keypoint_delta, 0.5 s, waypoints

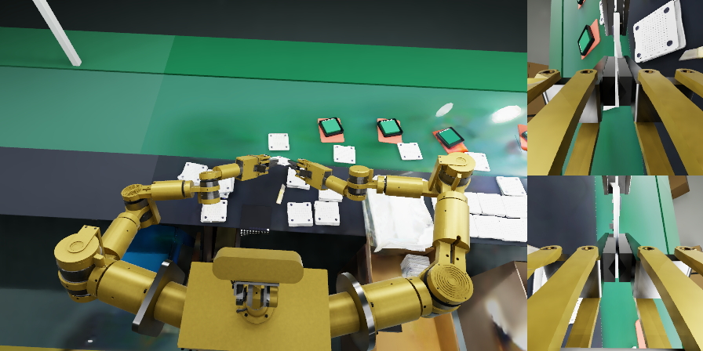R 139 1130 735, -52 53 67, 12 -73 67, 2. L 69 1117 732, 63 57 52, -12 74 -66, 2. Camera 1277, 2 86 51, 100 -2 0

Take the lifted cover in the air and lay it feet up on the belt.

R500500500498516486503484514 L500500500500497503499503497
